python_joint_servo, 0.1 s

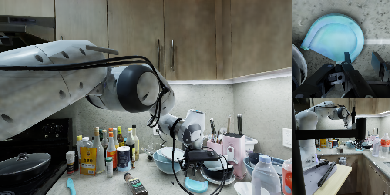R joints -21 61 4 -67 13 136 -57, 764 -221 75, 20 13 -97, -50 87 1, 38. Camera -2 -307 477, 92 39 0, 39 -92 -2
arm.servo_j([-0.366, 1.065, 0.065, -1.166, 0.224, 2.378, -0.991])
arm.gripper.move(0.038)

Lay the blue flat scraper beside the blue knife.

arm.servo_j([-0.340, 1.112, 0.054, -1.167, 0.226, 2.442, -0.958])
